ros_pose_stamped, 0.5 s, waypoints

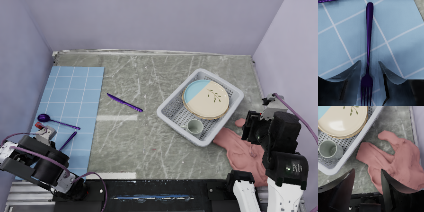R 157 -323 280, 82 -9 -57, -11 -99 -1, 46. L 160 431 50, 66 -34 -67, -47 -88 -2, 30. Camera -171 7 961, 52 -2 -86, -1 -100 2
right_pose: {position: {x: 0.1572, y: -0.3234, z: 0.2801}, orientation: {x: 0.884, y: -0.051, z: 0.464, w: 0.023}}
right_gripper: {position: 0.0463}
left_pose: {position: {x: 0.1603, y: 0.4310, z: 0.0503}, orientation: {x: 0.886, y: -0.224, z: 0.396, w: 0.089}}
left_gripper: {position: 0.0295}

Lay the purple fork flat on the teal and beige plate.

right_pose: {position: {x: 0.1572, y: -0.3234, z: 0.2800}, orientation: {x: 0.884, y: -0.051, z: 0.464, w: 0.023}}
left_pose: {position: {x: 0.1626, y: 0.4311, z: 0.0371}, orientation: {x: 0.861, y: -0.234, z: 0.436, w: 0.116}}
left_gripper: {position: 0.0301}
